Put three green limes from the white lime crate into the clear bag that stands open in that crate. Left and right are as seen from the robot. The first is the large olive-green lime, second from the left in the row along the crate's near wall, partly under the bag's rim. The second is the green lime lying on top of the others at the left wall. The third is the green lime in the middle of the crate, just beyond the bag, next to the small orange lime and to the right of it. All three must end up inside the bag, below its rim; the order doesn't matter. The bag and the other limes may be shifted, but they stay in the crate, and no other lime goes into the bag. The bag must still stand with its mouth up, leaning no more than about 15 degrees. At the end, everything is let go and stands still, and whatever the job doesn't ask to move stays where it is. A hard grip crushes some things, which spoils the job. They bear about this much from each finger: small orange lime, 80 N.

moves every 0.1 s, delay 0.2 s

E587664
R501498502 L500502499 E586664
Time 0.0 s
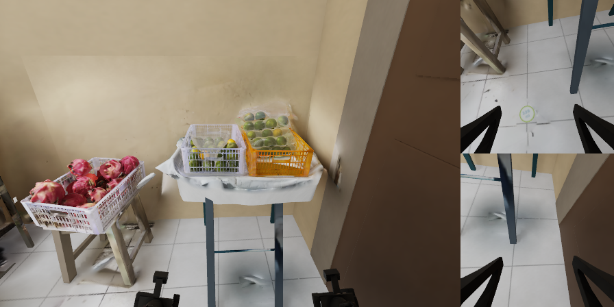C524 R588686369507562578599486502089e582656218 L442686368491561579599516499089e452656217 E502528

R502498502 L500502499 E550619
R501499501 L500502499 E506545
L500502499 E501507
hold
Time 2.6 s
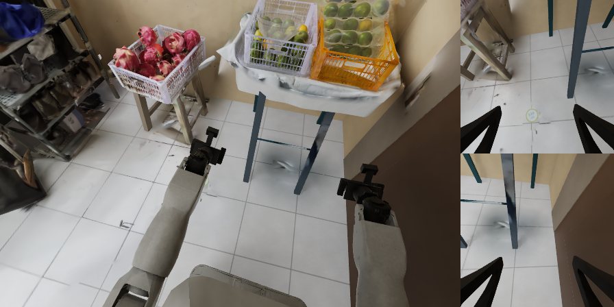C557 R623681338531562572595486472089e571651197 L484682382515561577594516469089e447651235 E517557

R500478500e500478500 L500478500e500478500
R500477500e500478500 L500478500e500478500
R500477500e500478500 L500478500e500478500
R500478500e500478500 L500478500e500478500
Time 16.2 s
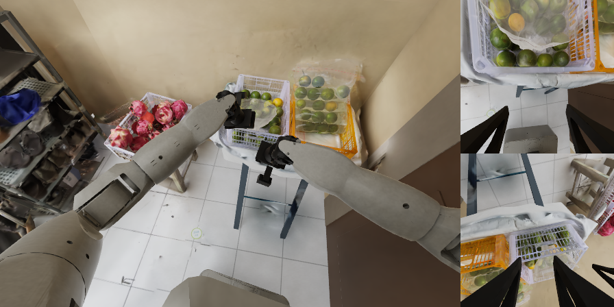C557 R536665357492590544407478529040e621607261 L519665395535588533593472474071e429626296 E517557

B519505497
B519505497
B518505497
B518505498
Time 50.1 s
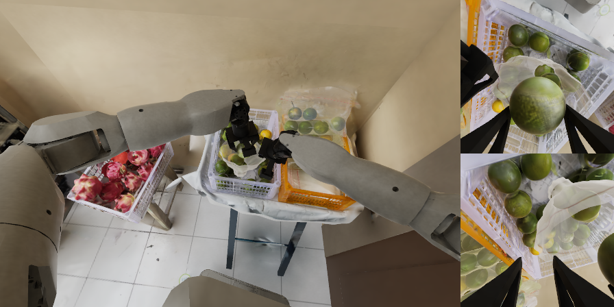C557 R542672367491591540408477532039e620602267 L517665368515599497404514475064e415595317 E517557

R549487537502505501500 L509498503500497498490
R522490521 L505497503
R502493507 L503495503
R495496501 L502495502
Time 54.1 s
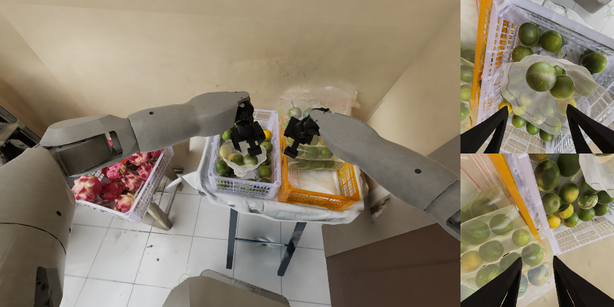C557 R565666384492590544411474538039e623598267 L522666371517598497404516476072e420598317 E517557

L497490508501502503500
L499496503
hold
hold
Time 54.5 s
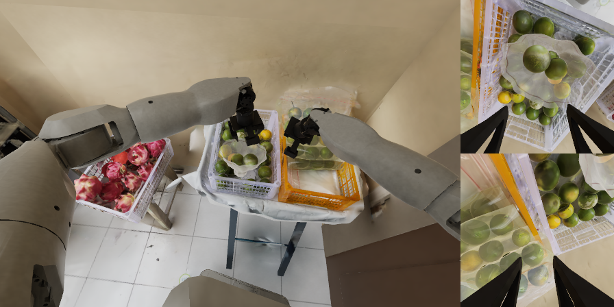C557 R565666384492590544411474538039e623598267 L519659376512599499403511479072e421594320 E517557

hold
hold
hold
hold
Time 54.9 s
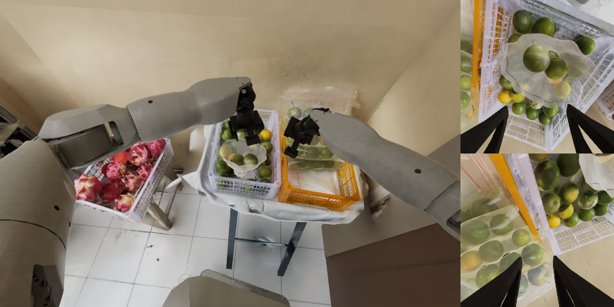C557 R565666384492590544411474538039e623598267 L519659376512599499403511479072e421594320 E517557

hold
hold
hold
hold
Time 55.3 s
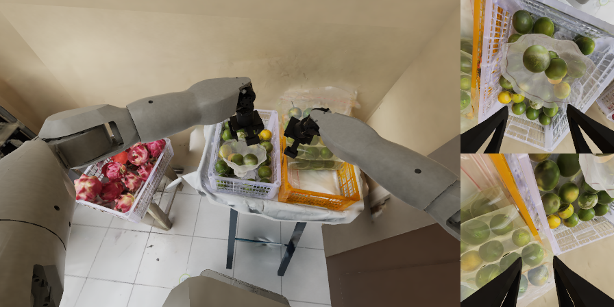C557 R565666384492590544411474538039e623598267 L519660376511599499403511479072e421594320 E517557

hold
hold
hold
hold
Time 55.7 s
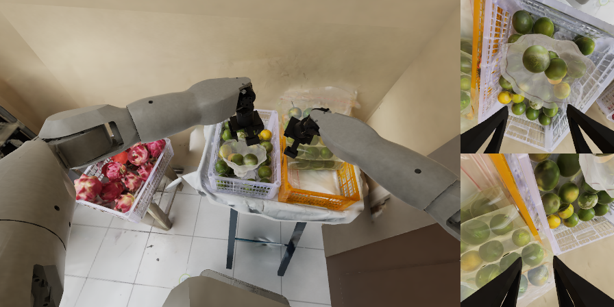C557 R565666384492590544411474538039e623598267 L519660376511599499403511479072e421594320 E517557

done
